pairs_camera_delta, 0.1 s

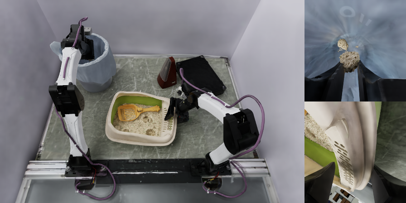R 100 96 949, -55 40 73, 83 35 43, 60. L -348 -249 1014, -5 -18 98, 100 -3 5, 24. Camera 946, 2 -52 -86

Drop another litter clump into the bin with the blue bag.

R: position x=+0 y=+0 z=+0 rotation rx=-0.1 ry=+0.0 rz=+0.1 grip=-40 | L: position x=-10 y=-5 z=+19 rotation rx=+1.3 ry=-0.9 rz=-0.6 grip=-24
